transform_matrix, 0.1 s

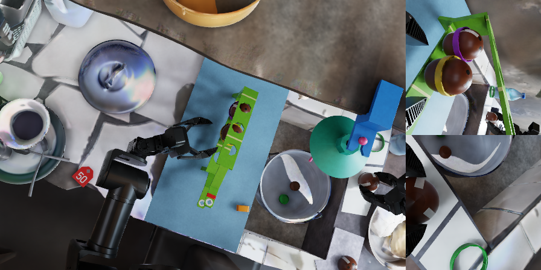R 453 -342 222, 31 43 -85, 82 -58 1, 61. L 406 194 282, 50 -80 -35, -85 -53 1, 70. Camera 217 299 1380, 16 -7 -98, 33 -94 12
right matrix: 0.486 0.817 0.310 0.453 0.694 -0.577 0.431 -0.342 0.531 0.006 -0.847 0.222; gripper: 0.061
left matrix: 0.197 -0.846 0.495 0.406 -0.287 -0.533 -0.796 0.194 0.937 0.015 -0.348 0.282; gripper: 0.070

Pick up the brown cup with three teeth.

right matrix: 0.486 0.817 0.310 0.453 0.694 -0.576 0.431 -0.342 0.530 0.006 -0.848 0.232; gripper: 0.020
left matrix: 0.197 -0.846 0.495 0.406 -0.287 -0.532 -0.796 0.194 0.937 0.015 -0.348 0.282
